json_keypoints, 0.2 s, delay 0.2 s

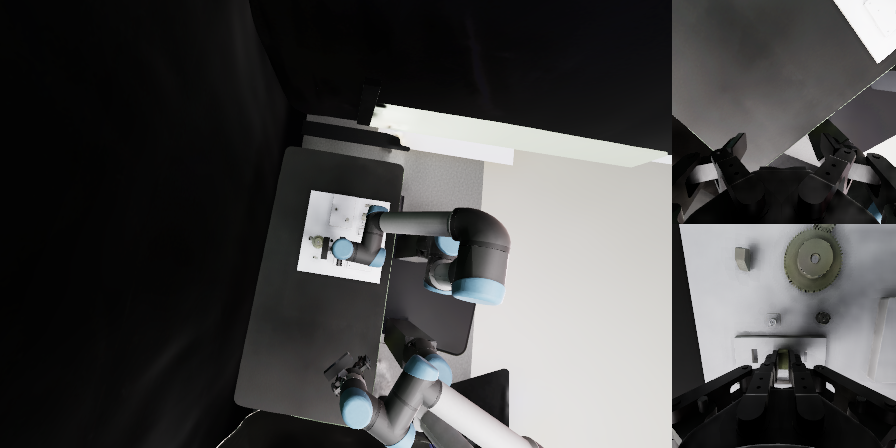R 419 -142 37, 0 0 -100, 2 -100 0, 11. L 326 253 293, -1 2 -100, -67 -74 -1, 85. Camera 434 -82 1293, 2 -14 -99, -99 -16 0
{"right": {"points": [419.4, -141.2, 157.2, 419.0, -125.8, 37.2, 419.5, -157.2, 37.2]}, "left": {"points": [327.4, 250.8, 412.6, 291.0, 214.4, 292.1, 361.1, 292.4, 293.1]}}

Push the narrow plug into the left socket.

{"right": {"points": [426.5, -138.8, 181.2, 425.9, -116.0, 61.2, 426.3, -161.9, 61.3]}}
